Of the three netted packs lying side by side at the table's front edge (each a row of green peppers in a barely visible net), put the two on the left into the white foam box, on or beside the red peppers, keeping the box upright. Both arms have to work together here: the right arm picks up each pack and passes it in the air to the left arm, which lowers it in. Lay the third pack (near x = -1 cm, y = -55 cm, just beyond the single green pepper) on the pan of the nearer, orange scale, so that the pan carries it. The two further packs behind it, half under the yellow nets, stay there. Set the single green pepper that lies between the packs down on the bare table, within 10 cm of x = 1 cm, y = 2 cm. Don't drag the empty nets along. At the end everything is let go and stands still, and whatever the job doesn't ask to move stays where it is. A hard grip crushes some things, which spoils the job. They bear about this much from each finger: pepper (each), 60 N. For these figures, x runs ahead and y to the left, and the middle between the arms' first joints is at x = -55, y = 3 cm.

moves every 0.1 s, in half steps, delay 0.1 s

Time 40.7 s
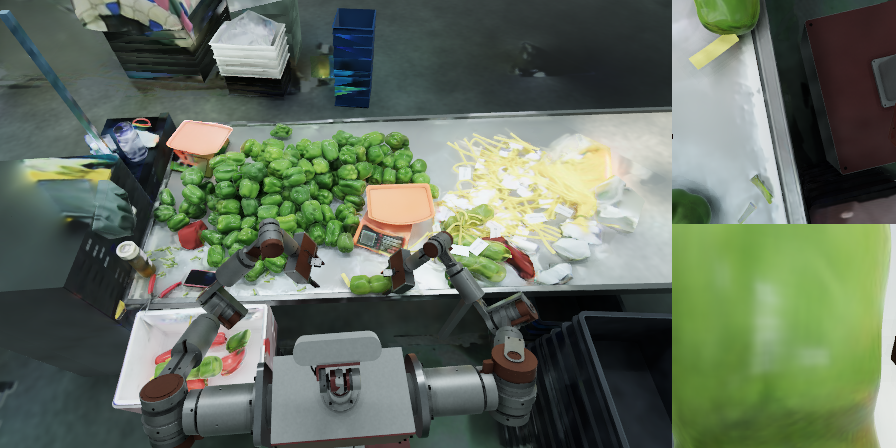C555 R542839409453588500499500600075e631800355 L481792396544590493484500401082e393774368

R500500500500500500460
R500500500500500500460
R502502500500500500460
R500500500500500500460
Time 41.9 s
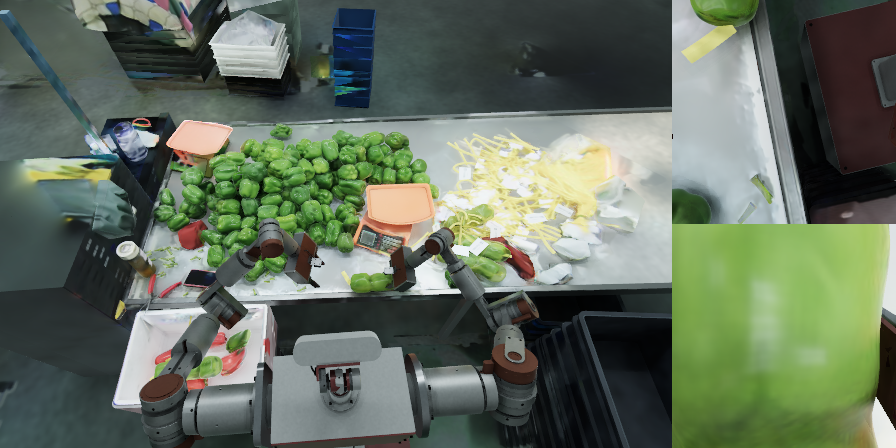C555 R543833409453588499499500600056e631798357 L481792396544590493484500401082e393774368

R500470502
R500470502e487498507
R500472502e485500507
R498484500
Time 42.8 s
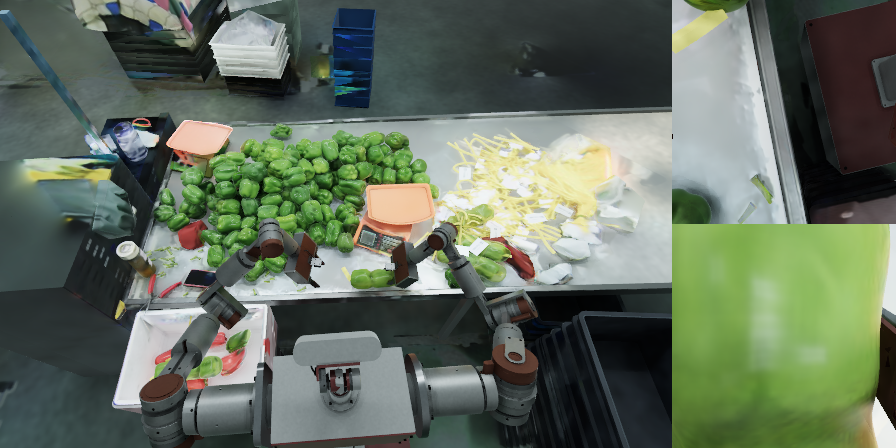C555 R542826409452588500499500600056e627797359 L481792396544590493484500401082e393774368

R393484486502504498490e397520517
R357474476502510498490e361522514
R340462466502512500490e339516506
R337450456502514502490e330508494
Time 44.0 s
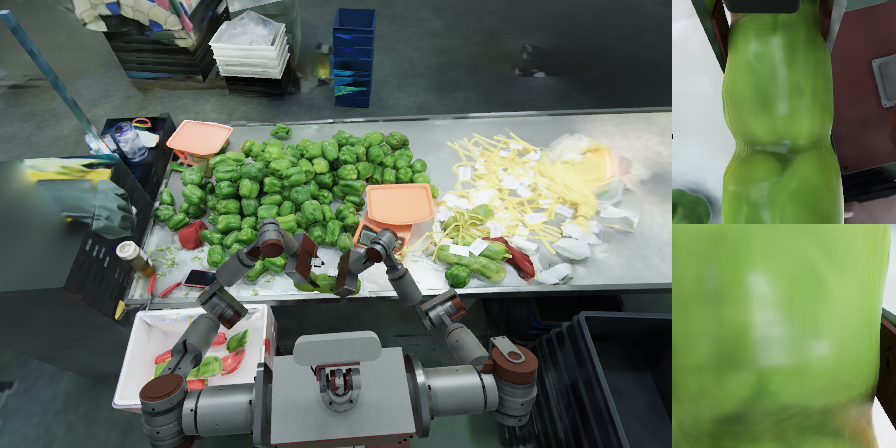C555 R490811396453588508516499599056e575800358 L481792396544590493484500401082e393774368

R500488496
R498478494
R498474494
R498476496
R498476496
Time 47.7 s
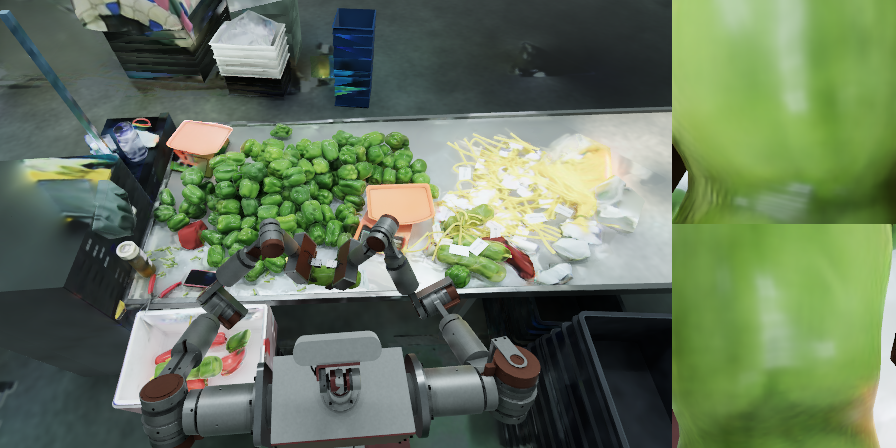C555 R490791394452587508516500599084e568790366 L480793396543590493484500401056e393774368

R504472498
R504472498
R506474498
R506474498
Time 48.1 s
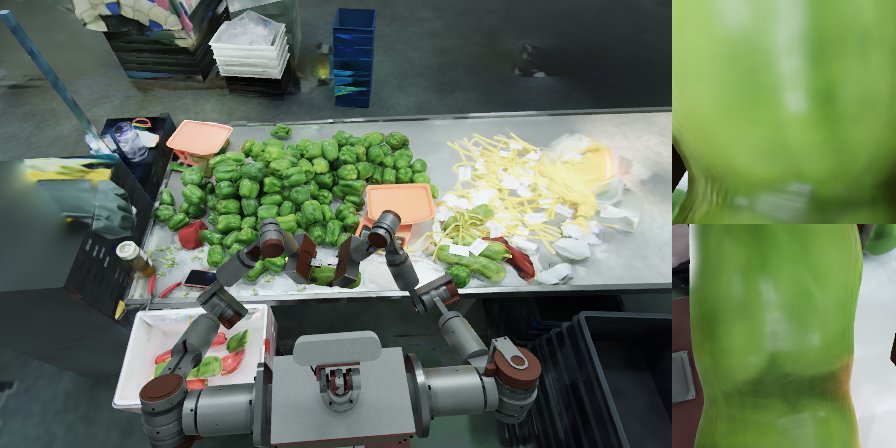C555 R491786394452587508516500599084e567787368 L480793396543590493484500401056e393774368

R504472498
R504472500
R506474500
R506474498
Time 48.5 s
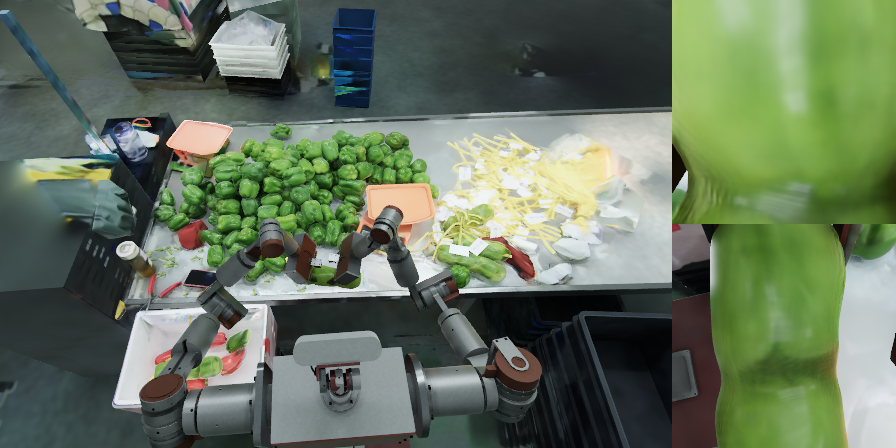C555 R492780394452587508516500599084e566783370 L480793396543590493484500401056e393774368

R502486498
hold
hold
hold
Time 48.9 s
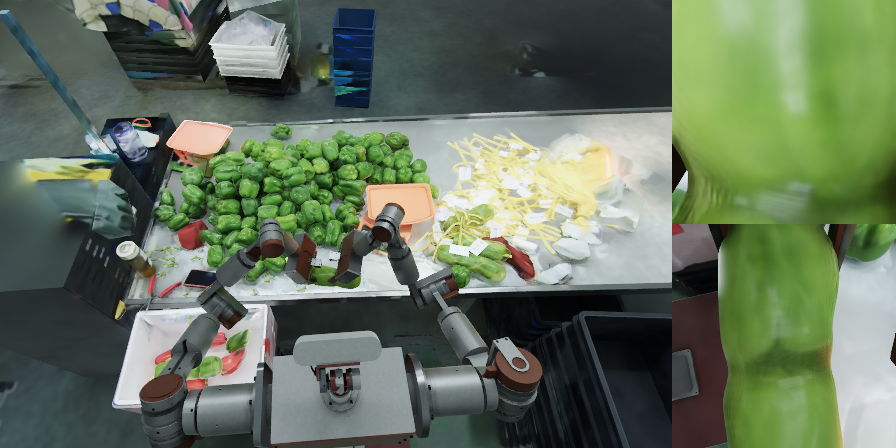C555 R493777394452587508516500599084e565781371 L481793396543590493484500401056e392774367

L492502501498500498490e494506498
L471508506496498496490e481518489
L441518510494496494490e466532477
L411526512490494493490e448546464
L385534510491492491490e437554451
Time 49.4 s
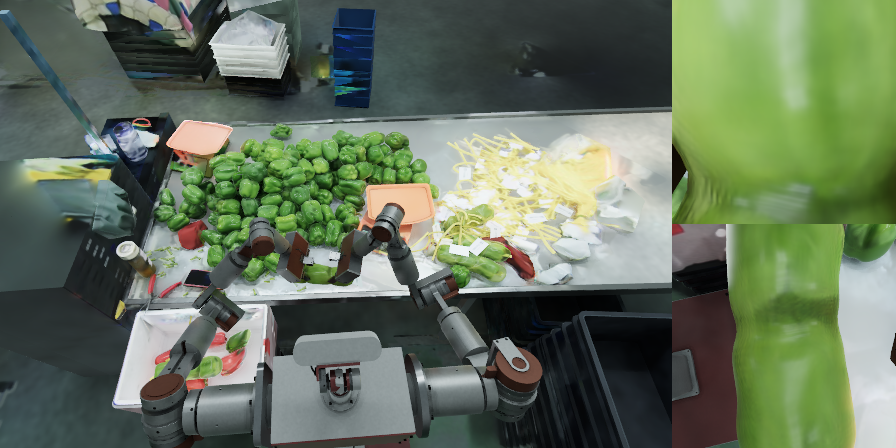C555 R493777394452587508516500599084e565781371 L472794398547588492486498401056e387778364

L357542504491490489490e424564436
L338550494491488489490e417564422
L317556483493486491490e410562409
L308556466496486494490e411556399
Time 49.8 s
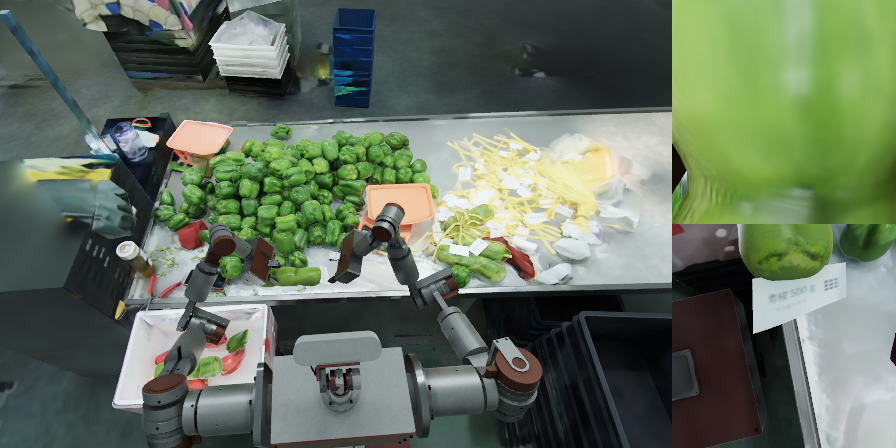C555 R493777394452587508516500599084e565781371 L440803399554584490493493401056e371791350

L299552447498486496490e412548389
L298544431500488502490e416536388
L303536420504488506490e422524386
L318524411505490508490e428514389
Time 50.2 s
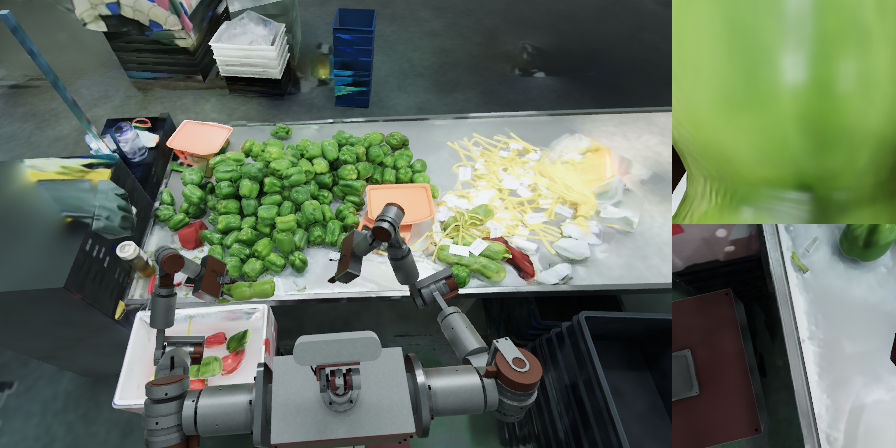C555 R493777394452587508516500599084e565781371 L398813387556583495502493400056e353800328

L336514408505492510490e435504397
L358504410505494512490e444496410
L384498417503496512490e455492425
L407490431503498512490e464488439
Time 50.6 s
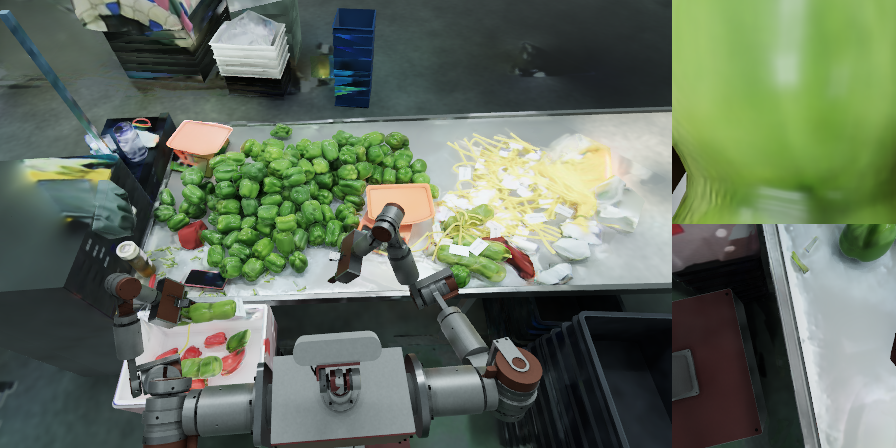C555 R493777394452587508516500599084e565781371 L365816368549587502507498400056e341801307

L434490447501498510490e473488456
L462494469502500506490e484492475
L485498489e495498492
hold
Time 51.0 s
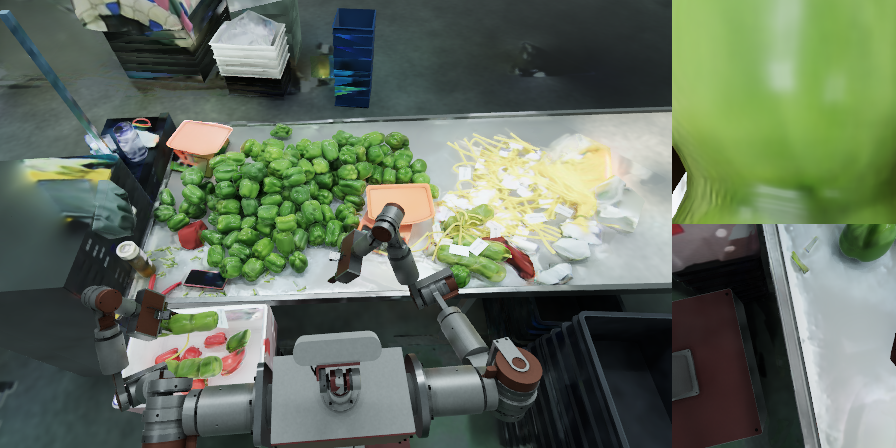C555 R493777394452587508516500599084e565781371 L353814359544590504507500400056e336799299

hold
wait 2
L508520505500500496490e509510493
L527572516505500490490e529534466
L543636519511500485490e553558434
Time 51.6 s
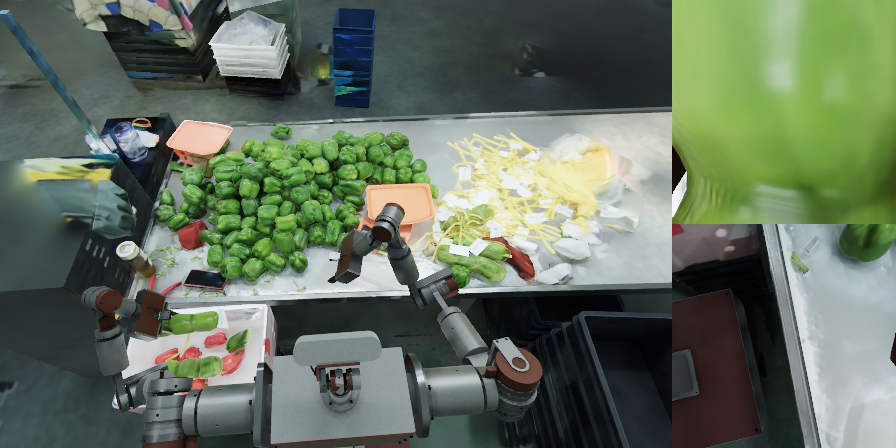C555 R493777394452587508516500599084e565781371 L354817360545589505507502400056e338801296

L546682507513500485490e569568409
L541696483511498491490e573560399
L531674466508498497490e567544407
L518616467504498500490e545526437
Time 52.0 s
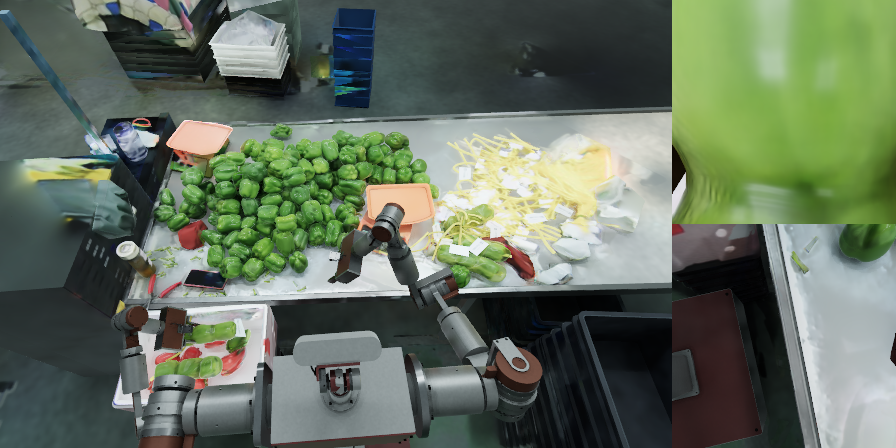C555 R493777394452587508516500599084e565781371 L362854361552584513507511401056e350813280

L509546481e518510473
L502508496
hold
hold
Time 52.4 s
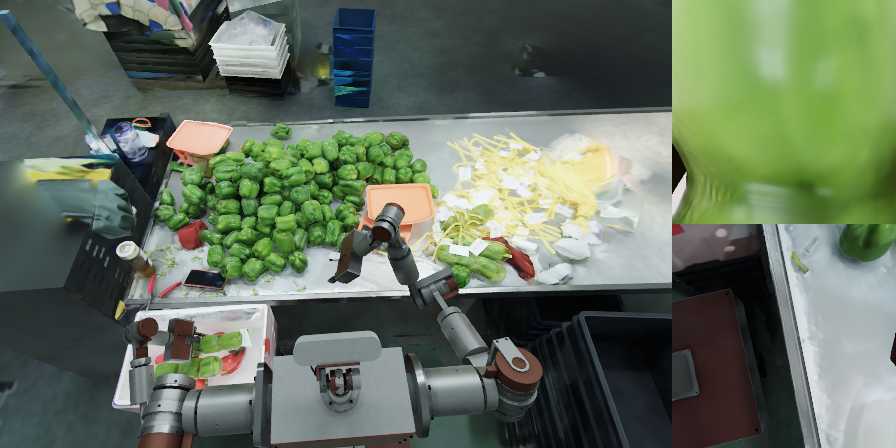C555 R493777394452587508516500599084e565781371 L364864357553584514508511401056e355815273

hold
L500508500
L500516500
L500518500
L500518500
L500520500
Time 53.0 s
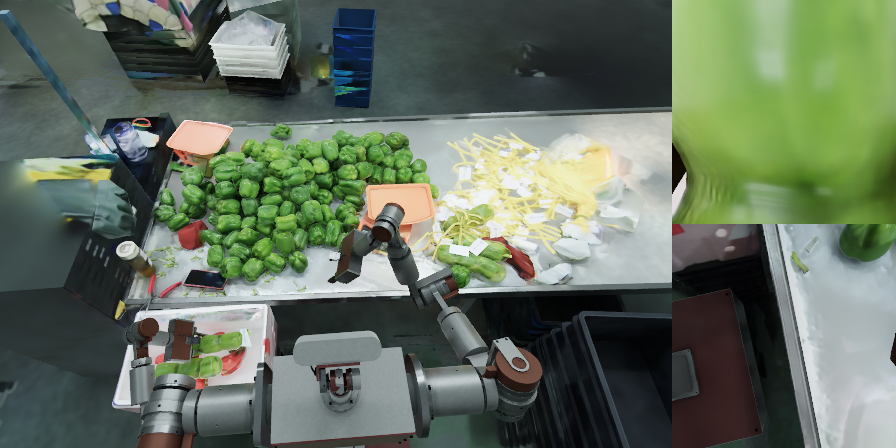C555 R493777394452587508516500599084e565781371 L363867357552584514508512401056e355816273

L500520500
L500518500
L500516500
L500512500
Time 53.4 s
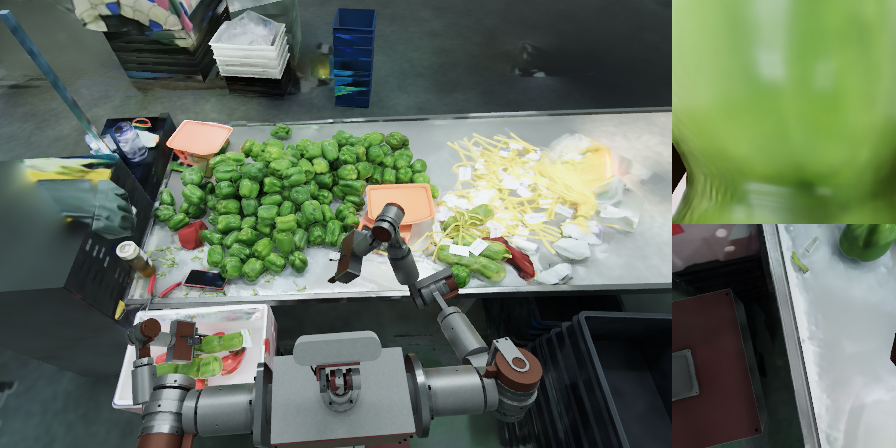C555 R493777394452587508516500599084e565781371 L363871358552584515508512401056e356816273

L500510500
L500506500500500500516
L498502500500500500516
L500500500500500500511
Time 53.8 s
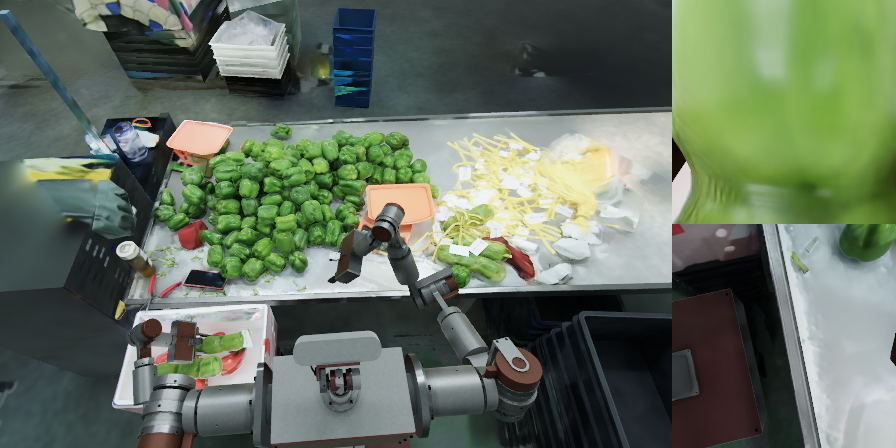C555 R493777394452587508516500599084e565781371 L363872358552584515508513401066e356816273

hold
hold
hold
L500490500
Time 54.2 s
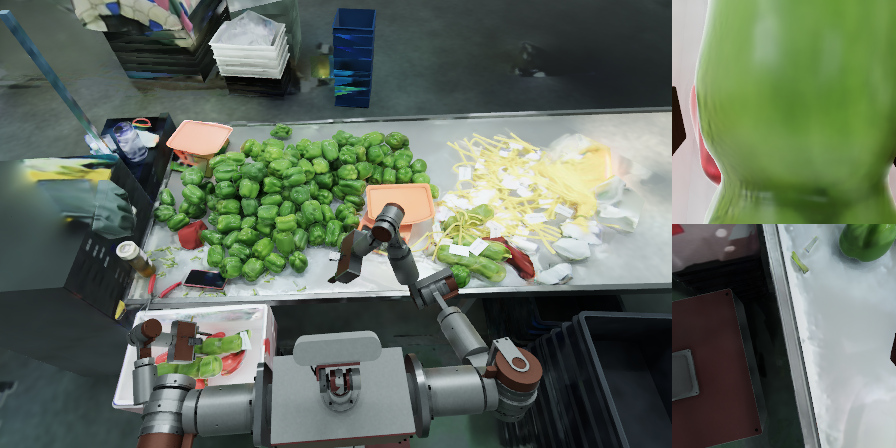C555 R493777394452587508516500599084e565781371 L363872358552584515508513401072e356816273

L500478500
L498474500
L498472500
L500472500
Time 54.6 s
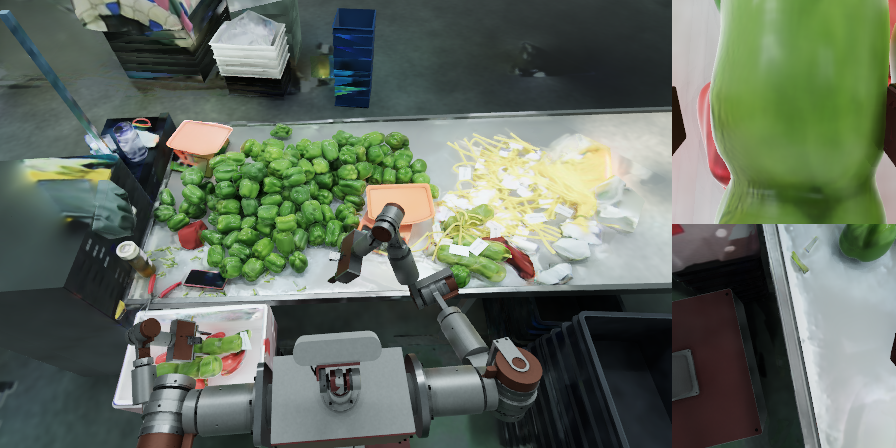C555 R493777394452587508516500599084e565781371 L364868358553584515508512401072e356816273

L500472500
L500474500
L500474500
L500472500
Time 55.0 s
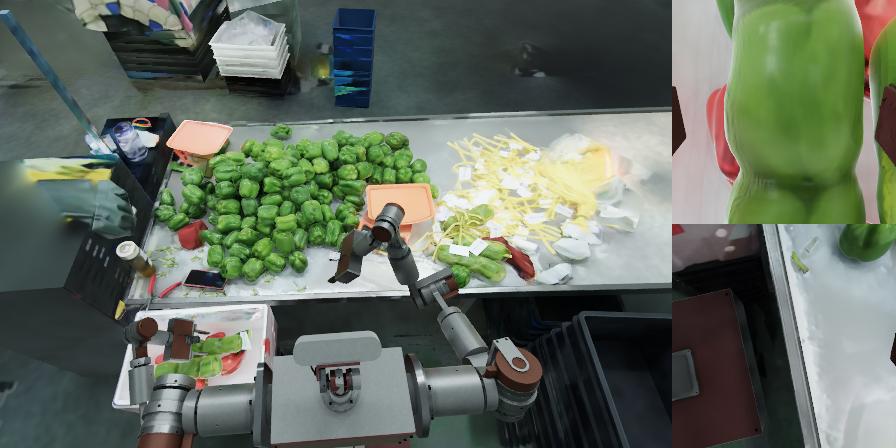C555 R493777394452587508516500599084e565781371 L364863357553584514508512401072e355815273

L498472500e503502510
L498484502e507504509
L500496502
hold
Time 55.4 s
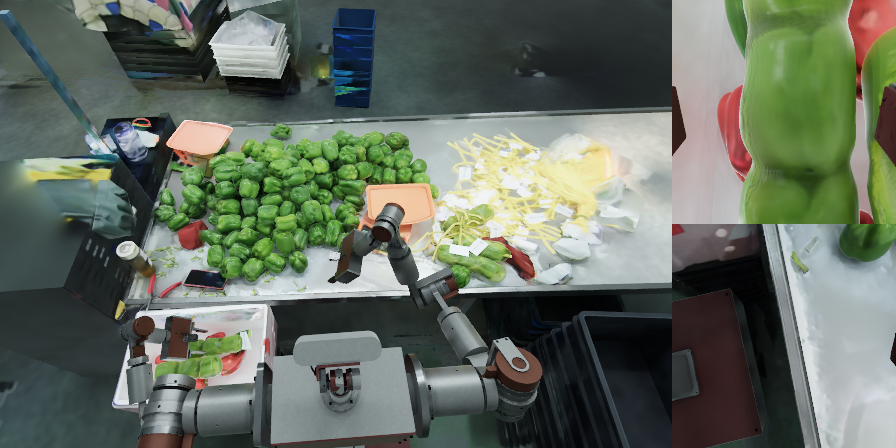C555 R493777394452587508516500599084e565781371 L364858357553584514507512401072e354815275

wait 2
L496478506e491496511
L487426519496500500500e467482542
L476368526490502501500e442462576
L463332517487502507500e427444595
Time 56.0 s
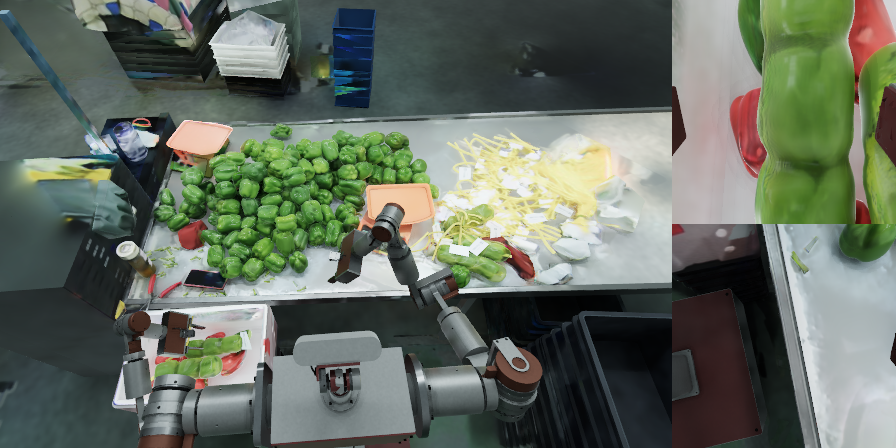C555 R493777394452587508516500599084e565781371 L362848359553584511508509401072e350812280

L453332507489500513500e429434589
L455360491491500515500e441438570
L467408490495500514500e461454545
L486464495498500506500e485480517
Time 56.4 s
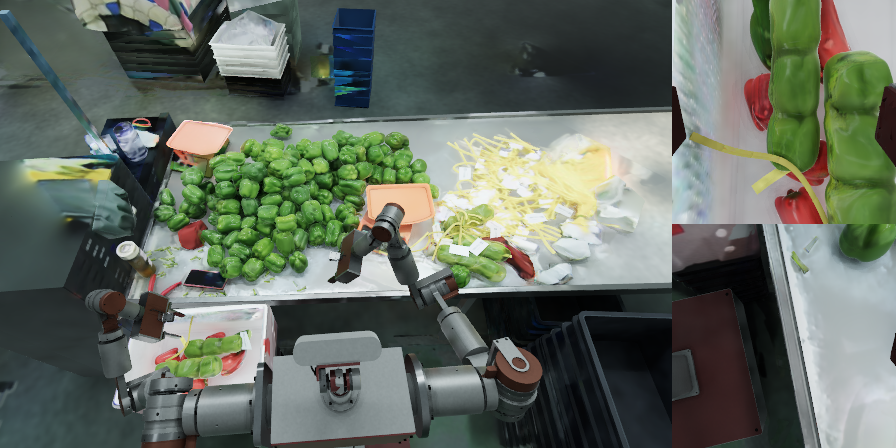C555 R493777394452587508516500599084e565781371 L354817359545589504508501400072e338801296

L498494500
hold
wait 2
R499502508500504500500e500500500
R496508530496520500500e496498500
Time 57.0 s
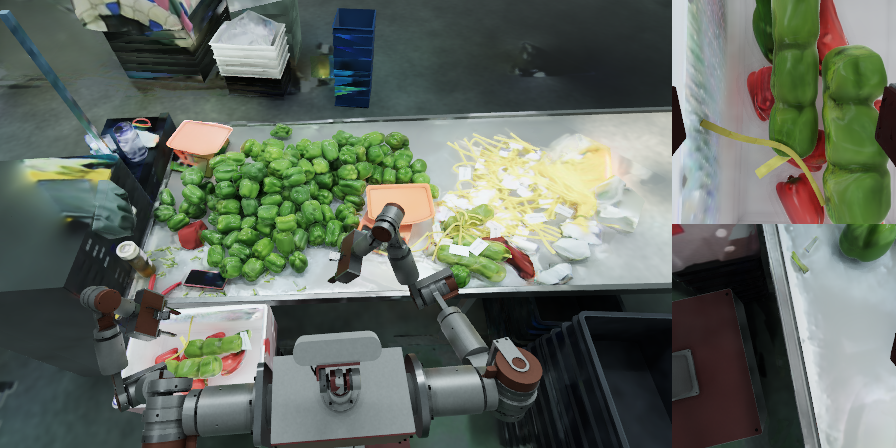C555 R493777394452587508516500599084e565781371 L352814359544590504508501400072e336799299

R492516556490540499500e492498497
R494526580486554499500e490496497
R501538600484566497500e488496497
R510550613486576495500e486496495
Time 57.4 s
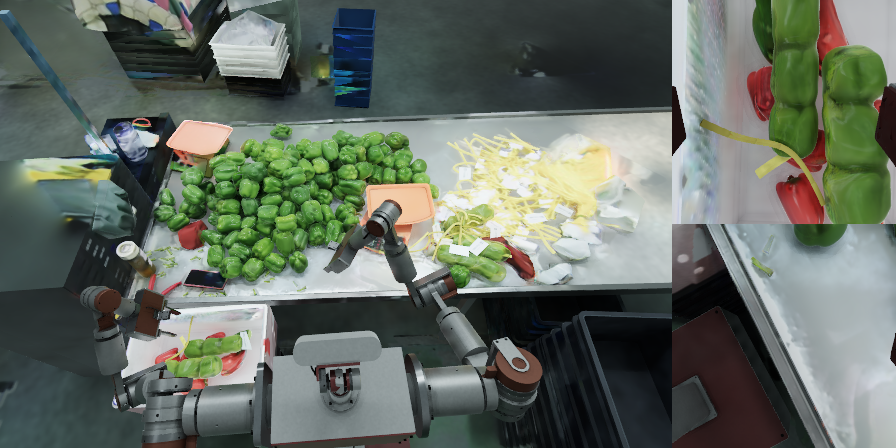C555 R492782408457589516548508587084e564781370 L352814359544590504508501400072e336799299

R524558618488582495500e484498495
R538564615492584493500e484498495
R548568610497582490500e484496495
R559566600501576490500e484496495
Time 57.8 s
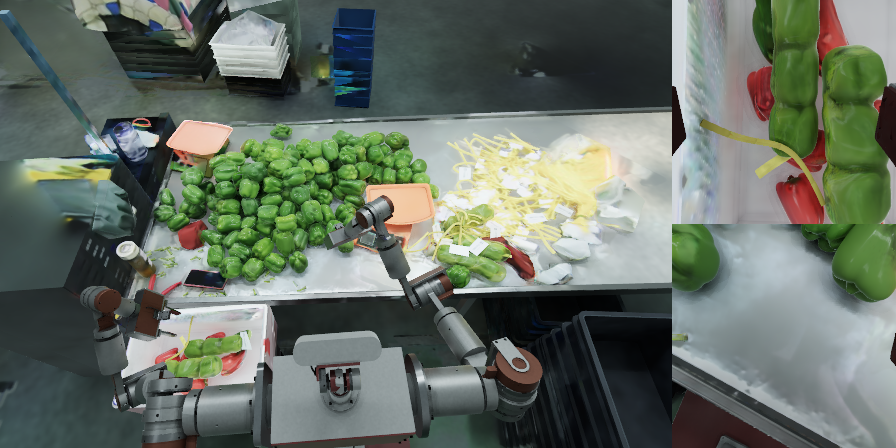C555 R498795433476592531591511541084e561780369 L352814359544590504508501400072e336799299

R564560587503568490500e484496495
R561552569505558488500e486496495
R554542552507546488500e488496495
R541530537509534493500e492498495
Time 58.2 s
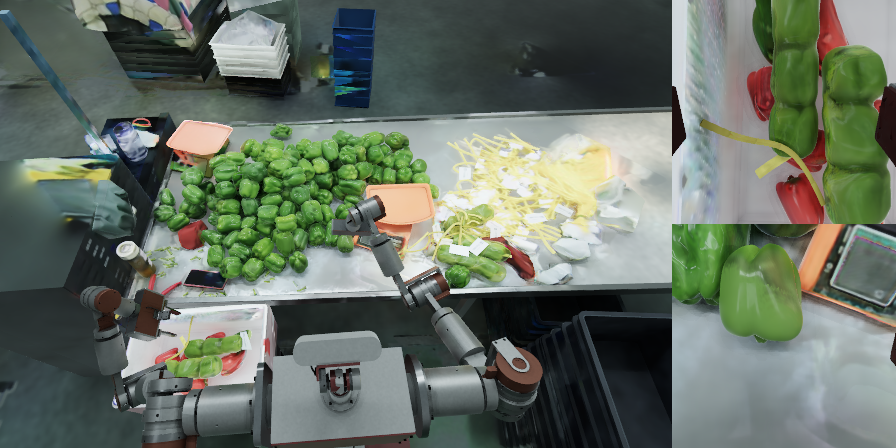C555 R511807450500592539600503493084e558779369 L352814359544590504508501400072e336799299

R524516522504520494500e496500498
R509506509502506498500e498498500
hold
hold
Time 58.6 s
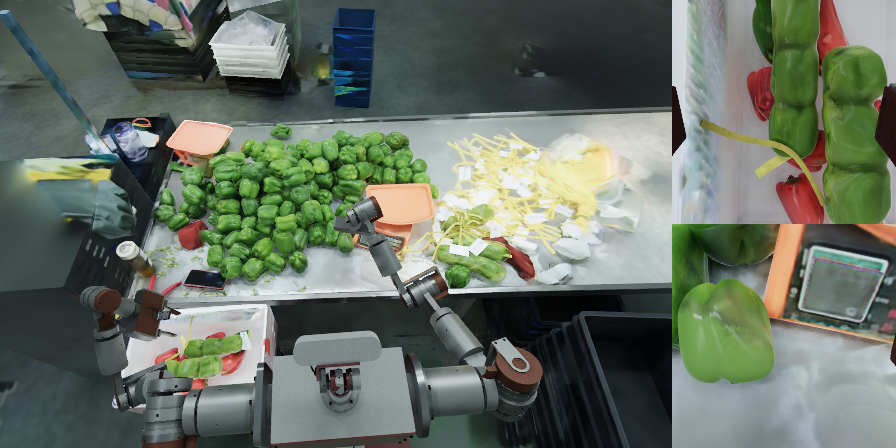C555 R515810454508591542598500481084e557779368 L352814359544590504508501400072e336799299

hold
hold
R504502502500504506500e506506500
R521506510498516528500e526526496
R557506520500534552500e555554488
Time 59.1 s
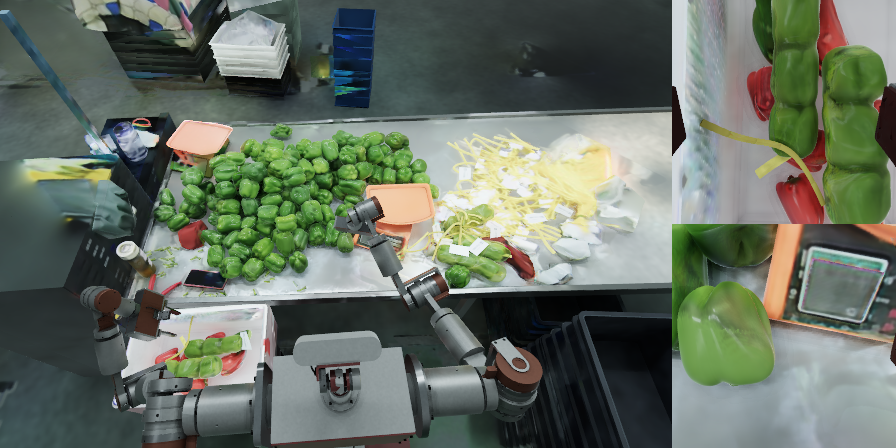C555 R516810455504591541597506478084e559781367 L352814359544590504508501400072e336799299

R606502532503550566500e580576476
R658490539509560573500e595584465
R710484535513570571500e606588451
R743476520518572559500e606580445
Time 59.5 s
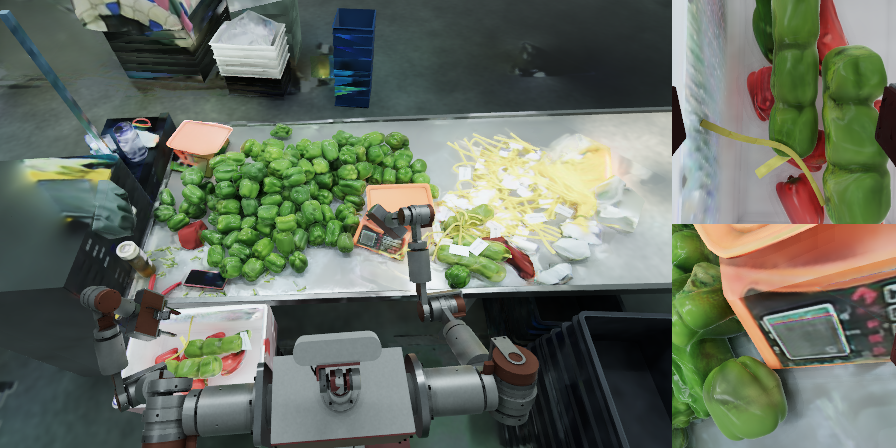C555 R542808462477583550567551446084e575795362 L352814359544590504508501400072e336799299

R743468499519564547500e598566443
R700468486518550533500e576546453
R627480485513530517500e548528467
R549494491504510504500e519510487
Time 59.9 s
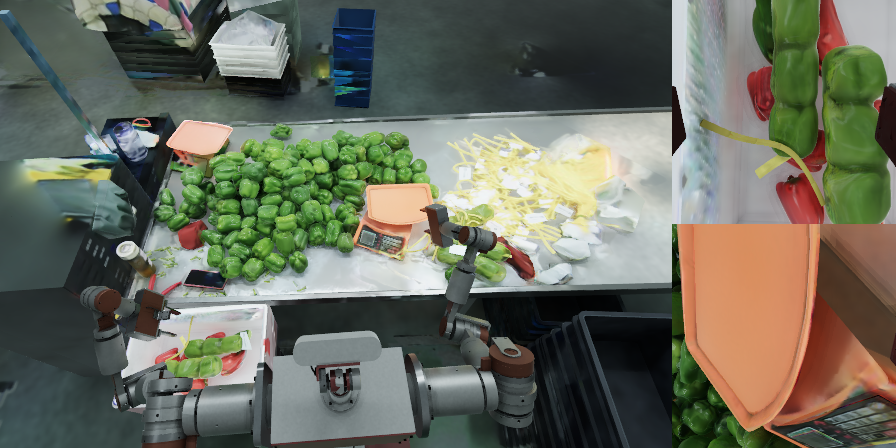C555 R587801462479568570521573435084e593807352 L352814359544590504508501400072e336799299

R510500497
hold
hold
hold
R498510504500502500460
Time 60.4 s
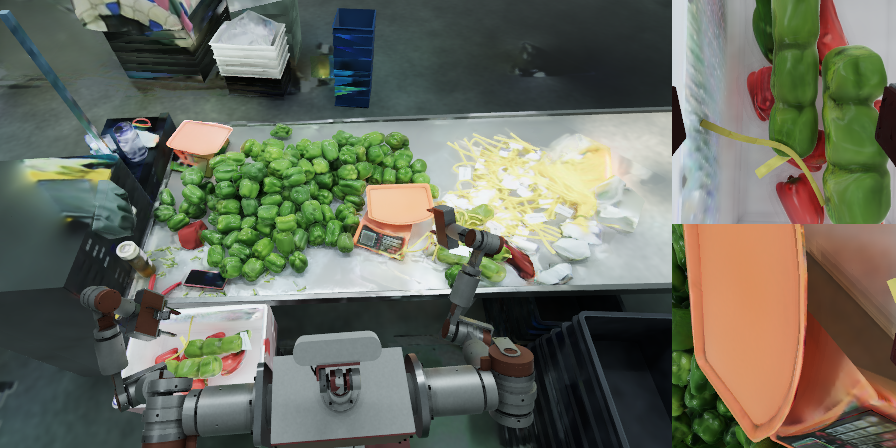C555 R590801461480567571519574436084e595808351 L352814359544590504508501400072e336799299

R495520508500500500460
R495524508500500500469
R497524508500500500485
R498514506500500500494
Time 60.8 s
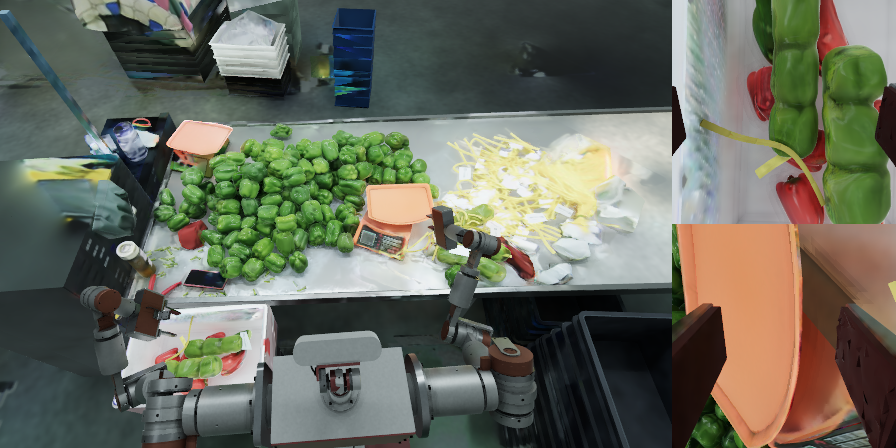C555 R590804463480567572518575436039e594809350 L352814359544590504508501400072e336799299

R498514506
R498516506
R498516504
R498514506
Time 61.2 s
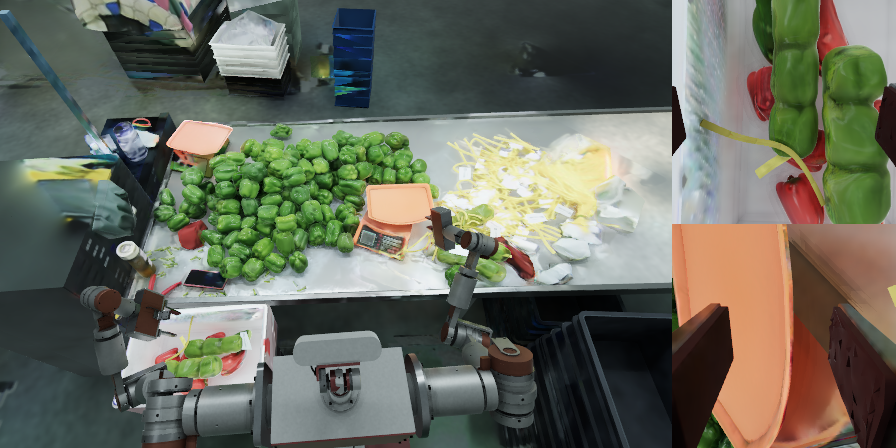C555 R589807464480567572518575436035e594810349 L352814359544590504508501400072e336799299

R497514508
R498512506
R498510504
R498508506
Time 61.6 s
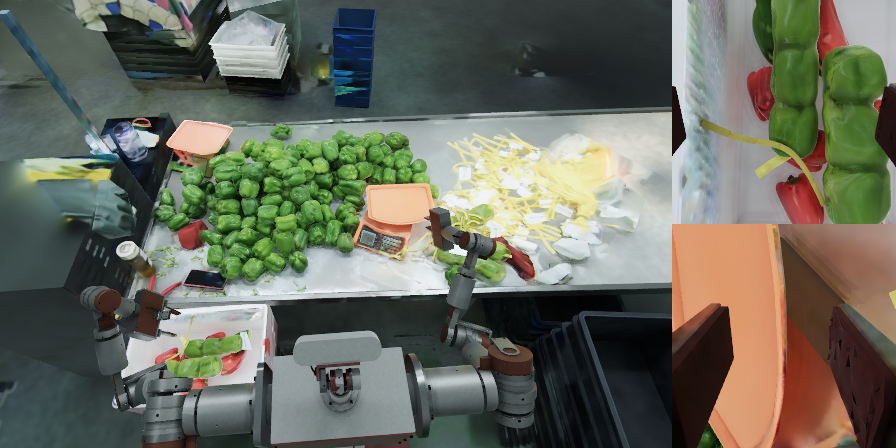C555 R589810465480567572518575436035e593810348 L352814359544590504508501400072e336799299

R498508506
R498508506
R498506506
R498506504
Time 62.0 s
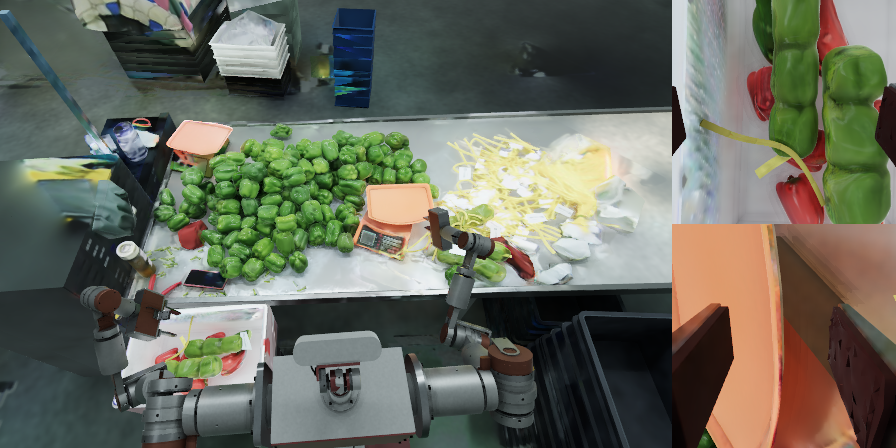C555 R588812467480567572518575436035e593811348 L352814359544590504508501400072e336799299

R498506504
R500504504
R500502502
R500504502
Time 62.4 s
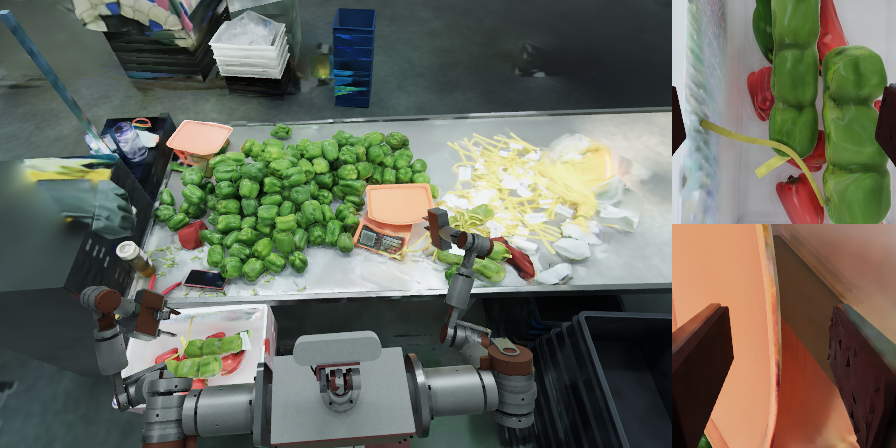C555 R588813467480567572518574436035e593811348 L352814359544590504508501400072e336799299

R498504504
R498502504
R498504504
R500504504
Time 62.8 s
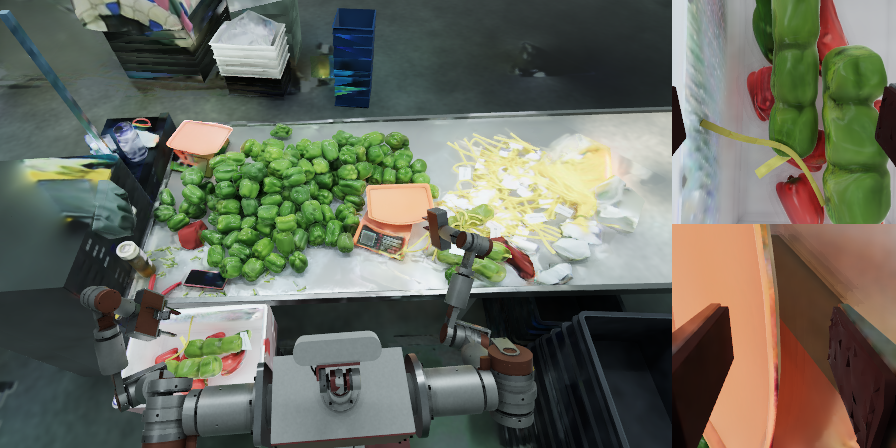C555 R588814468480567572518574436035e593810348 L352814359544590504508501400072e336799299

R500504502
R500502502
R500502504
R498504504
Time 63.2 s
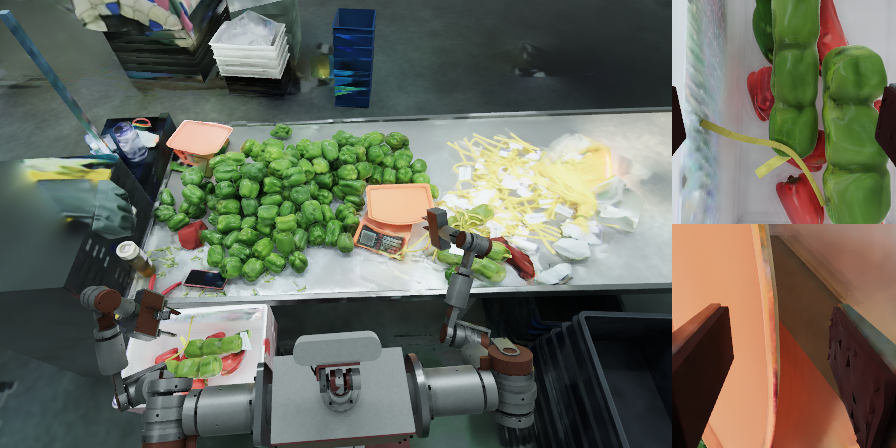C555 R588814469480567572518574436035e593810348 L352814359544590504508501400072e336799299

R498504504
hold
hold
hold
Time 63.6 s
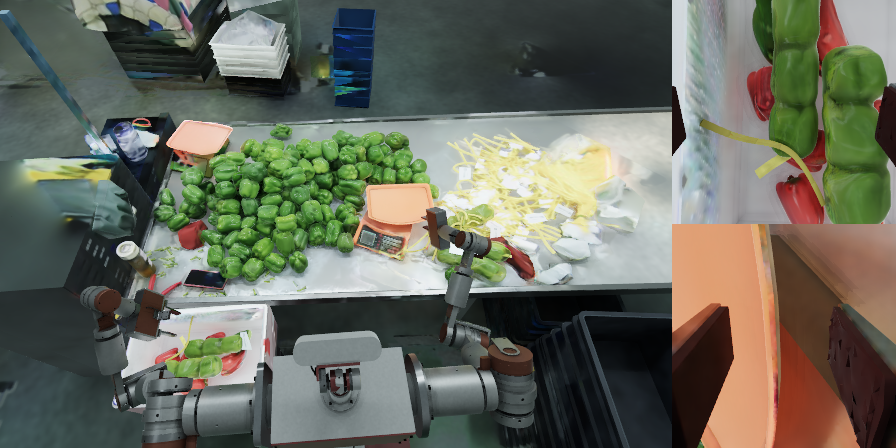C555 R587815469480567572518574436035e593810348 L352814359544590504508501400072e336799299

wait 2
R500502502
R500504506
R498504506
R498504506
R498504506
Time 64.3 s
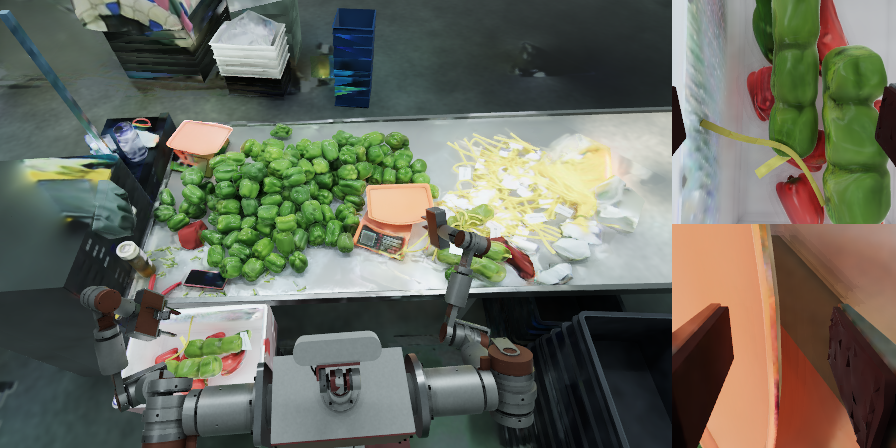C555 R587815470480567572518574436035e592810348 L352814359544590504508501400072e336799299

R498502504
R500502504
R500502504
R500504504
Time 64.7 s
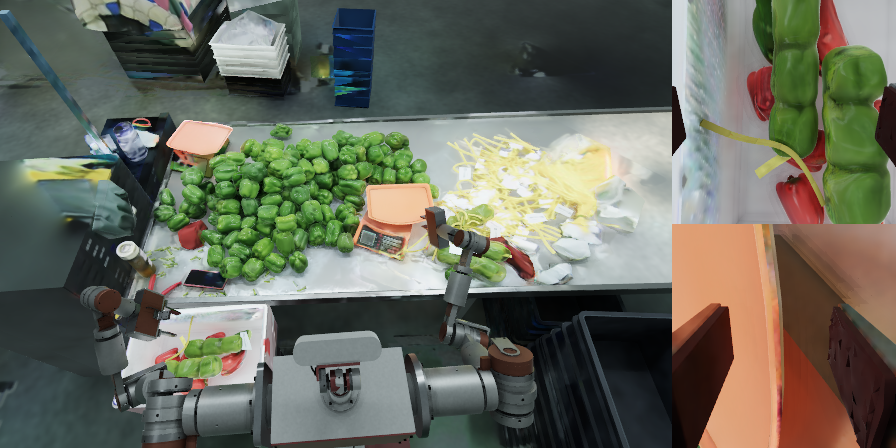C555 R587816471480567572518574436035e592810349 L352814359544590504508501400072e336799299

R500504504
R498502504
R498502504
R500504504
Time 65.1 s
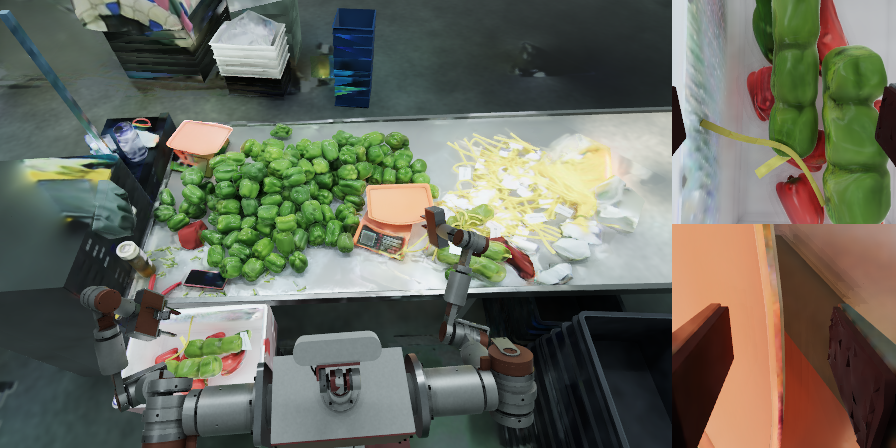C555 R587816472480567572518574436035e592810349 L352814359544590504508501400072e336799299

hold
R500502502
R500502504
R498502504
